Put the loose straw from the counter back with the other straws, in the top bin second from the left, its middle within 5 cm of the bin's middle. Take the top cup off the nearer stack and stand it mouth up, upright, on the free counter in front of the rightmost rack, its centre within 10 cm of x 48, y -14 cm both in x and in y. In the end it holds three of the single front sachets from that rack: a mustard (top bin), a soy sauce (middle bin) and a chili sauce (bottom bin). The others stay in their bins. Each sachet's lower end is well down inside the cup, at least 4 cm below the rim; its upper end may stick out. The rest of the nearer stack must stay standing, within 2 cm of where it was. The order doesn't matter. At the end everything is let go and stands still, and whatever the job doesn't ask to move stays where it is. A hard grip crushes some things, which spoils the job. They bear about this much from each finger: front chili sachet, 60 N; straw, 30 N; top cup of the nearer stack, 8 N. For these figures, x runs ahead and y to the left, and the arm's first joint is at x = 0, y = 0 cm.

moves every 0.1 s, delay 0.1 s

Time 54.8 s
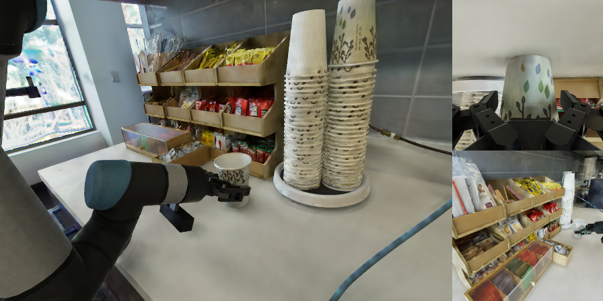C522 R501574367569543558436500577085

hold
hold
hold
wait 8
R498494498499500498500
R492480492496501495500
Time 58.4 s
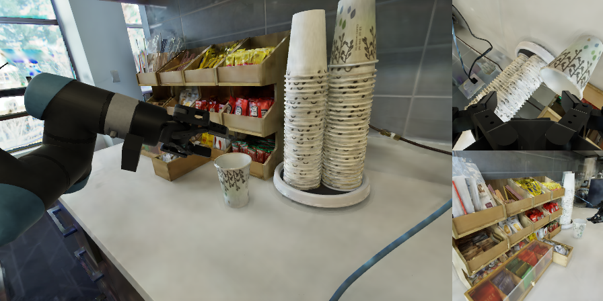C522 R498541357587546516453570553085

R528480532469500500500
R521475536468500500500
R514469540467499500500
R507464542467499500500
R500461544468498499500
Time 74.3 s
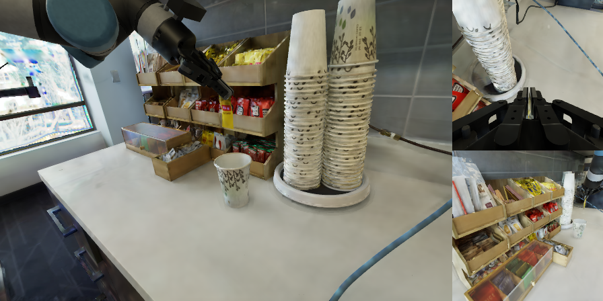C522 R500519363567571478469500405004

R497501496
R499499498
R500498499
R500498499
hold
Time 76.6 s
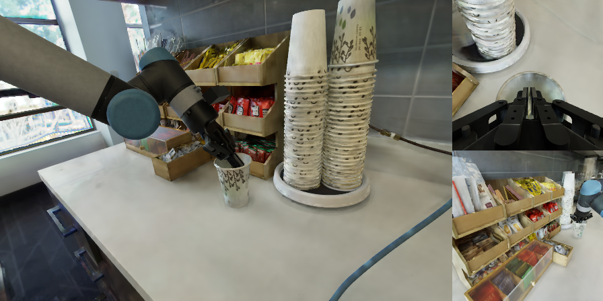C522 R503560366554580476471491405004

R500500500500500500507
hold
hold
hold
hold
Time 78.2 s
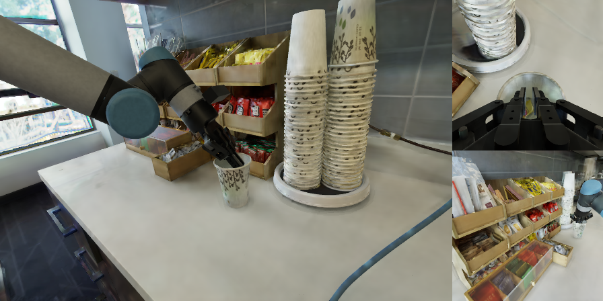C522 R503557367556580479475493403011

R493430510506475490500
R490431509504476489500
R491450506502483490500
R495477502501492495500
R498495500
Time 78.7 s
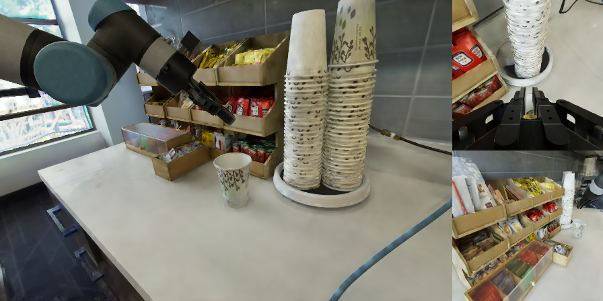C522 R500532371570572504505500400011

R499502499
R499502499
R499502499
R499502499
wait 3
R500499500
R502495503503503499500
R504489506506506498500
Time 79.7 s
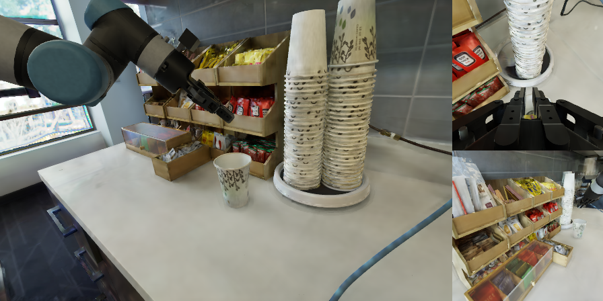C522 R500532370570572504504501400011

R506483510510510497500
R507478513512512496500
R508473516515514495500
R508469519517516495500
R508466521520517494500
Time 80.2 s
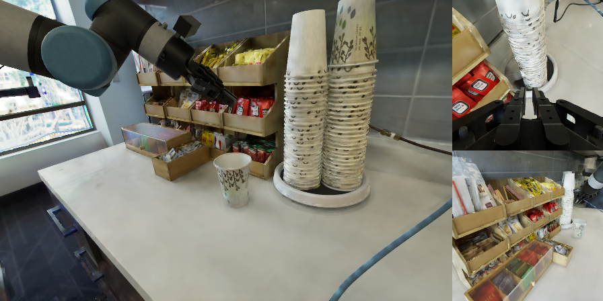C522 R503521376575566503486521403011

R507465522522518494500
R507464522523517494500
R506463523523517494500
R504463522523516494500
R502465522524516494500
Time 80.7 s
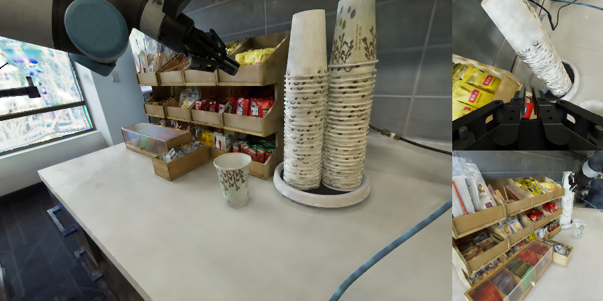C522 R506504385582557503465555424011

R501467520523514494500
R501470519521512495500
R500473516518510496500
R500478514516509497500
R499484511512507497500
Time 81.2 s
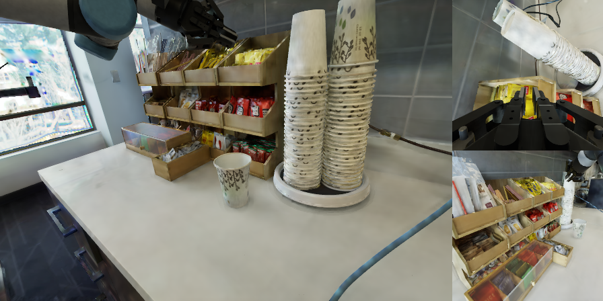C522 R506491393587549504458578454011

R500490507507504498500
R500496504503501499500
R501499502
R501500502
hold
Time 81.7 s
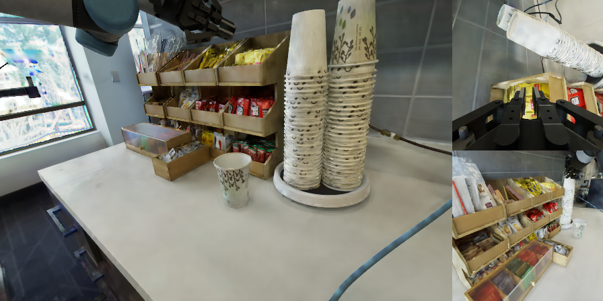C522 R506488394588547504458582461011

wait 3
R507500507
R523499521
R543500540
R556504554
R558510558
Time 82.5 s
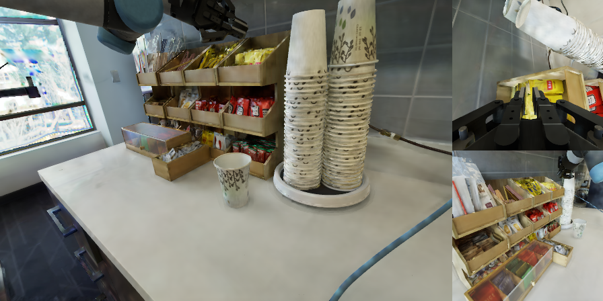C522 R519488406588547504459582461011

R551514552
R534513535
R515508516
R503503504
hold
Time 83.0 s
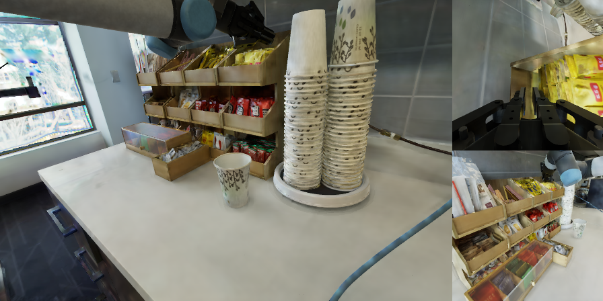C522 R534492420588547504459582461011

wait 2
R501501501495504503494
R503502502491507506494
R505502504488510508495
R505503505489509507500
R503502504493506505500
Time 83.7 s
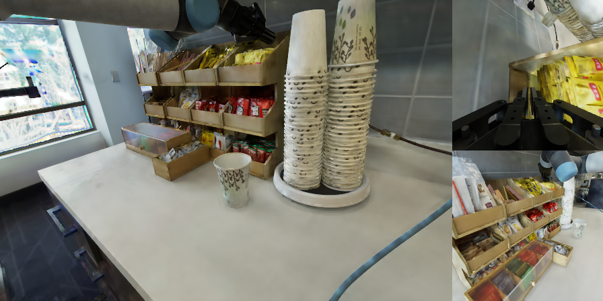C522 R535493421584554489447573456005

R502502503493506504500
R501503502492507505495
R501503503493507504514
R500504501497503503500
R500505500
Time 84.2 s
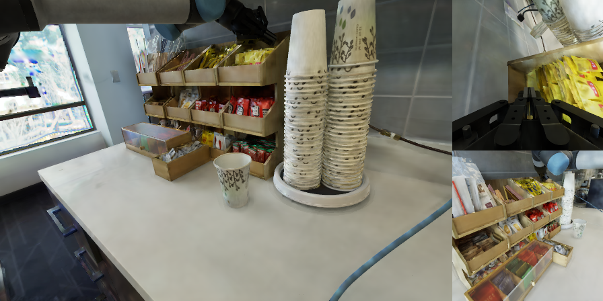C522 R535494422578557476439565454013

R500504499500500500492
R498502498500500500486
R498502498500500500487
R497501497
R497500497
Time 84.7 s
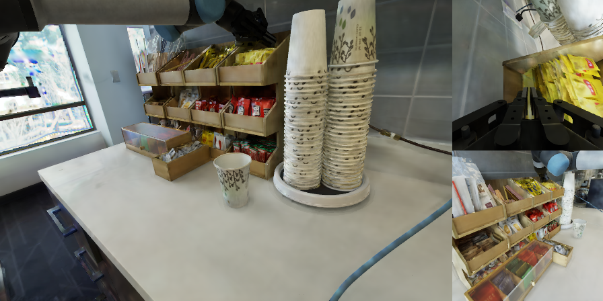C522 R535495422578557477439565454005

R497499497
R498499497
R498498497
R497498497
R497498497
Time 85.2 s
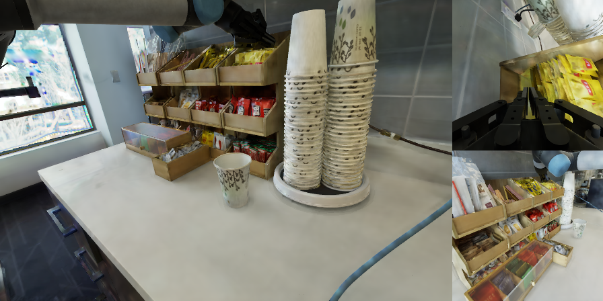C522 R534495421578557477439565454005

R497499497
R497498497
R497498497
R497498497
R498499497
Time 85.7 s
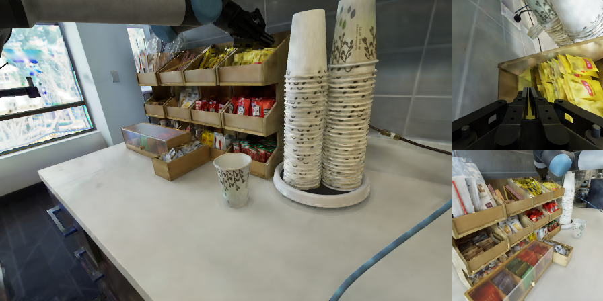C522 R533495420578557476439565454005

R498498497
R499498498
R499498498
hold
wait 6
R498500498
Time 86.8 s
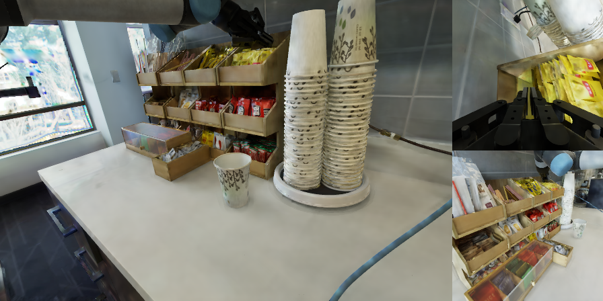C522 R532495419578557477439565454005

R495500495
R493500493
R493500493
R496500496
R496500497
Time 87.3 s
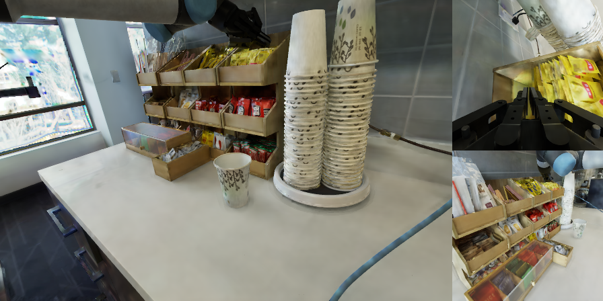C522 R530495417578557477439565454005

R496500496
R496500496
R498498498
R500495500
R498490499496497497495
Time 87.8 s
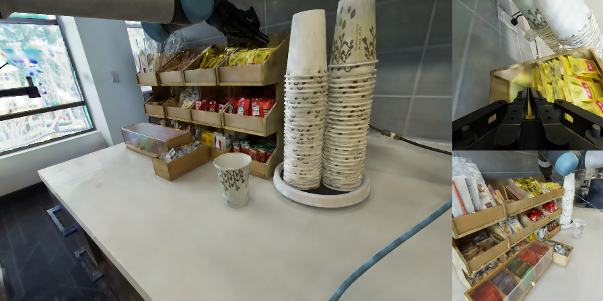C522 R529494416578557477439565454005

R495486498493494493514
R494486497491492491500
R496491499495495494500
R498496500498498498492
R499499501500500500486
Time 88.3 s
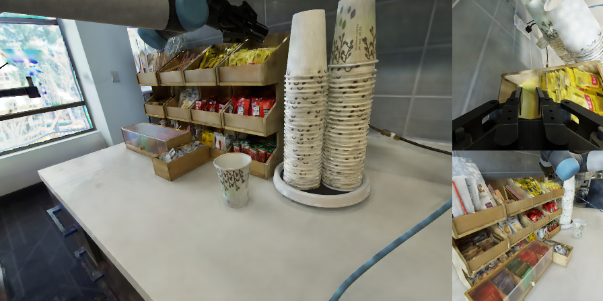C522 R527490415585548478448565444018

R499499501500500500487
hold
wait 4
R500500499499500501495
R499501496498497502514
R497501491496494503500
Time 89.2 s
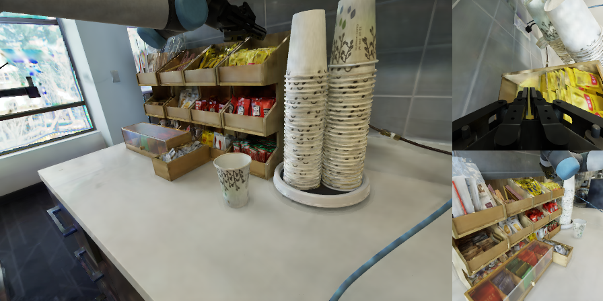C522 R527490415584549478448564443002

R494501485495490504500
R492502480493488506492
R489503476492485506486
R485504473490482506487
R481504472489480506500
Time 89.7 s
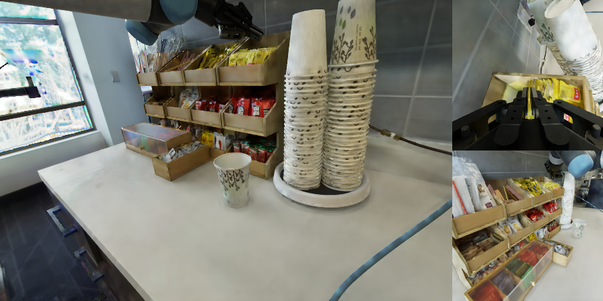C522 R523491406583554490457553427005

R477505471489478505500
R473506472489476503500
R469507472488474501495
R465508474487474500514
R463509475488474498500
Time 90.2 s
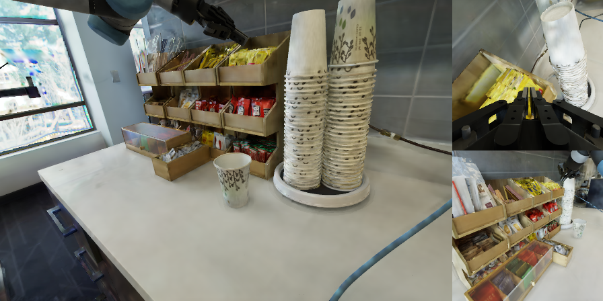C522 R508494393580559513491533406007

R460510478489474497500
R460511481489475495492
R460511484489476494486
R462511487490479493487
R464510489492481493500
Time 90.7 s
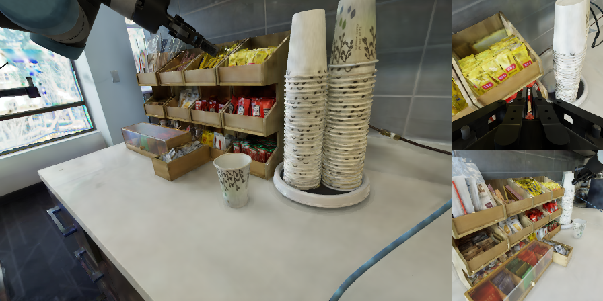C522 R491498386576557532527517405005

R469510491493484493500
R474509493494486494500
R481508495496490495495
R488505497498494497514
R495503498499498498500
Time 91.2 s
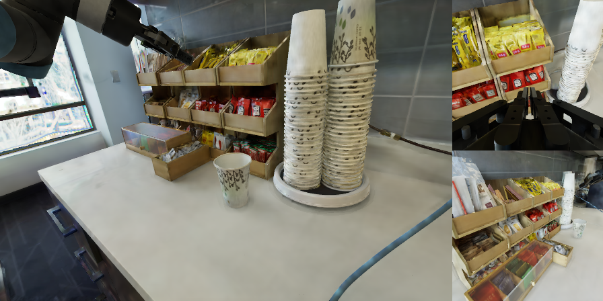C522 R480501384573553542546507412002

R499502499
R500502499500500500492
R500502500500500501486
R500503500500500501487
R501503500
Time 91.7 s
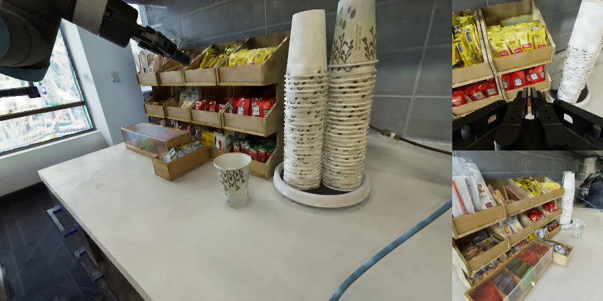C522 R479501384573553542546506412005

hold
hold
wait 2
R503504502499499500495
R511515509499498499514
R522531518498496499500
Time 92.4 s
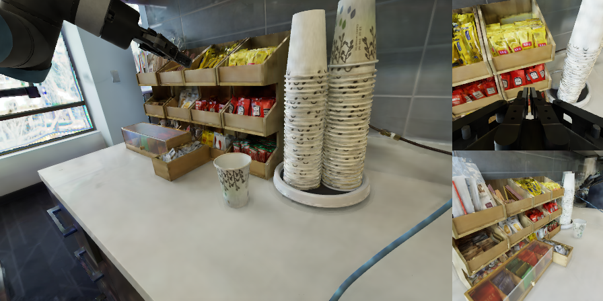C522 R481503385573553543547505412002

R530549527498494499500
R532564532497492499492
R530576535497492498486
R524584534496491498487
R517587532496491499500
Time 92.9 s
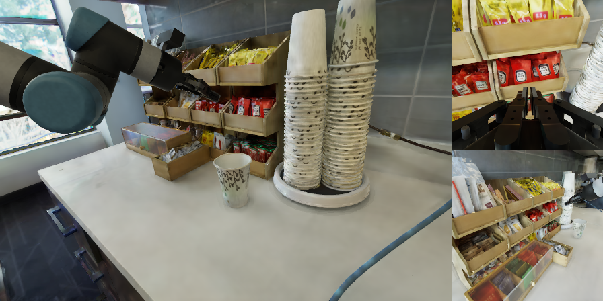C522 R495533398569553548557500418005

R509583528496492499500
R502573523497493499500
R498559517498495499495
R497537510499496499514
R498517505
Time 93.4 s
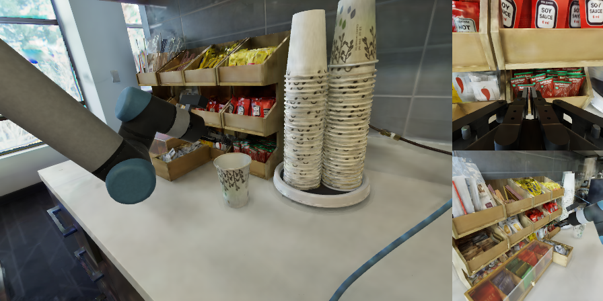C522 R497563408565555553565496424002

R498504502
R499500501500500500492
R499500500500500500486
R499500500500500500487
hold
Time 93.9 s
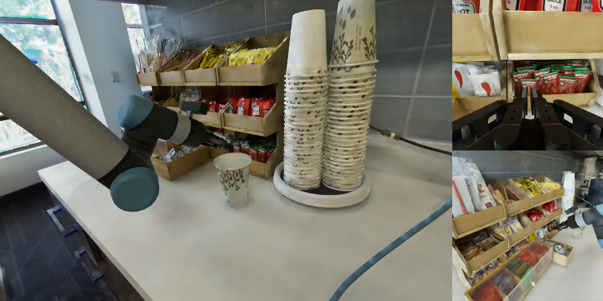C522 R497564408565554553565496424005

hold
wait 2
R502501502500500500529
R504502504500500500529
R506503505500500500528
R505503504500500500516
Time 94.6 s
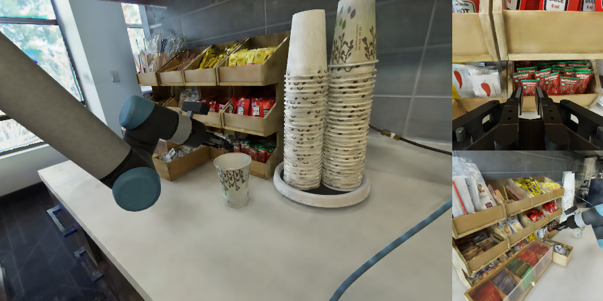C522 R498565409565554553565496424029

R505504503
R505503503
R505503504
R504503503
R503503503
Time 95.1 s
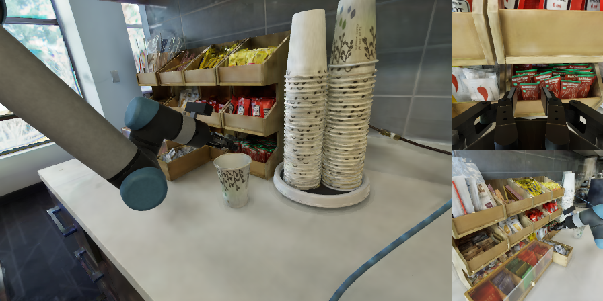C522 R500566410565554553565496424034

R503503502
R503502502
R503503502
R503502502
R503502502
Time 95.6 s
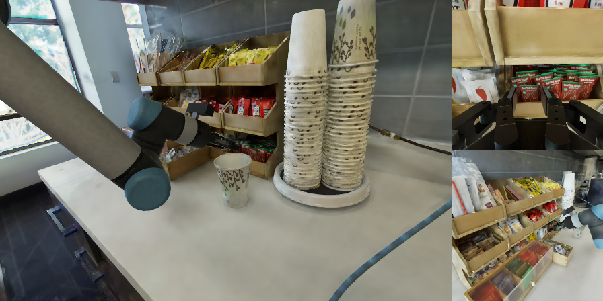C522 R501566411565554553565496424034

R503502502
R503502502
R503503502
R503502502
R503503502
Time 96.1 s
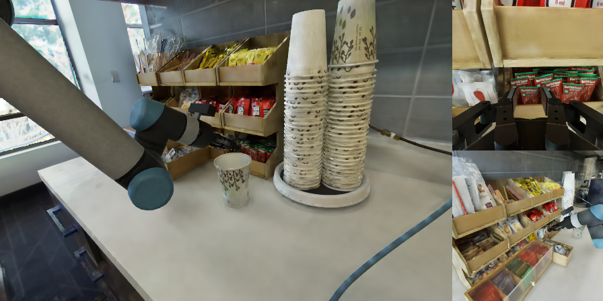C522 R502567412565554553565495424034

R503502502
R502503502
R502502502
R502502502
R502502501
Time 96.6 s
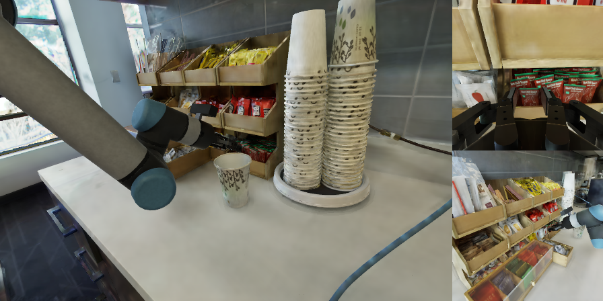C522 R502567412565554553565495424034

R501502500
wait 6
R500500500500500500492
R500500500500500500492
R500500500500500500493
hold
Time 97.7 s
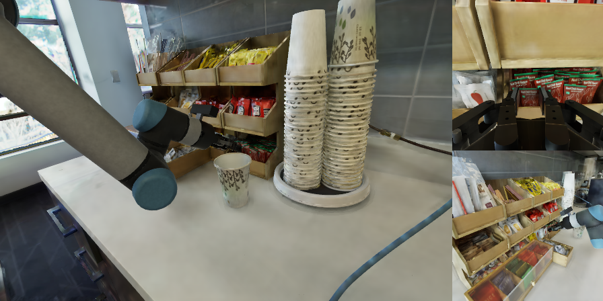C522 R503568412565554553565496424026

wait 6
R500494500
R500488500
R500487500501500499500
R498486498505500495500
R496485496509500491500
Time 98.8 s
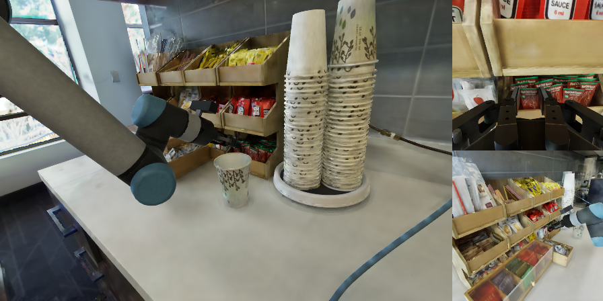C522 R502564412566552554565496424026

R495488496508500492500
R494491495509500491500
R493492493511500489500
R491490491513500487500
R491489491512500489500
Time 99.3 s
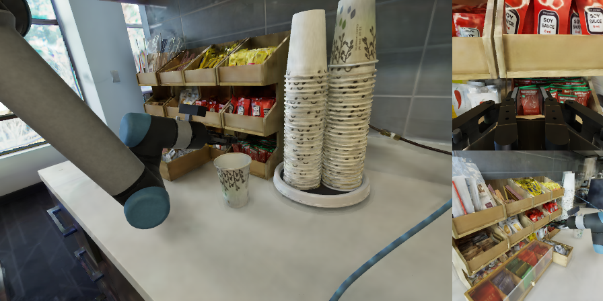C522 R500559410573530561565497424026

R493492493508500493500
R493493492504500496500
R492493492502500498500
R492492492
R492491492
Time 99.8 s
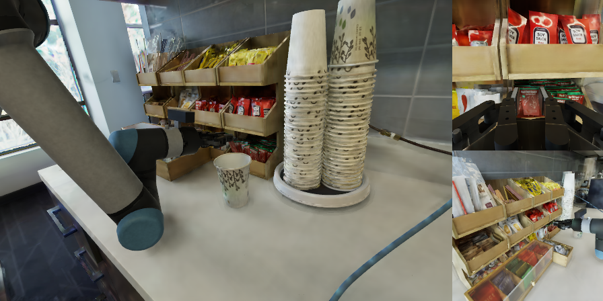C522 R496555406575520563565498424026

R491490491
R492491493
R495494496
R498497499
R499498499
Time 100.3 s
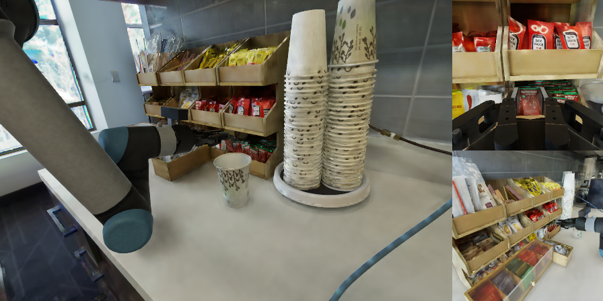C522 R494553404575520563565499424026

R499498500
R499498500
R499498500
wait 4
R501499499
R505497497499501500500
R509495495497501502500
R514493491496501503500
R517490488495502505500
